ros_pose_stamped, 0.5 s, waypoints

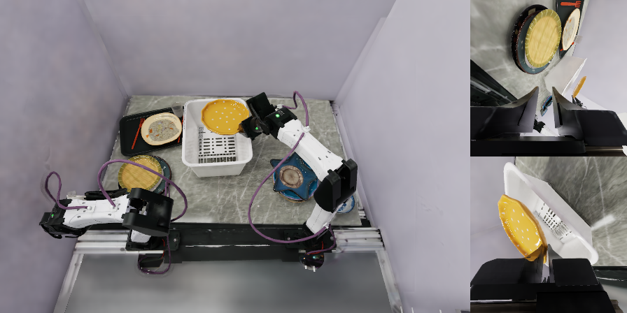R 374 -39 236, 57 22 -79, -63 -50 -59, 9. L 134 398 164, 78 -8 -62, 62 -5 79, 32. Camera -174 17 959, 51 -3 -86, -1 -100 3
right_pose: {position: {x: 0.3735, y: -0.0389, z: 0.2359}, orientation: {x: -0.840, y: 0.436, z: -0.216, w: 0.242}}
right_gripper: {position: 0.0090}
left_pose: {position: {x: 0.1336, y: 0.3978, z: 0.1641}, orientation: {x: 0.663, y: 0.607, z: 0.291, w: 0.326}}
left_gripper: {position: 0.0317}

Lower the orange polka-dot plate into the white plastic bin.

right_pose: {position: {x: 0.3727, y: -0.0068, z: 0.2317}, orientation: {x: -0.818, y: 0.473, z: -0.245, w: 0.219}}
right_gripper: {position: 0.0000}
left_gripper: {position: 0.0308}
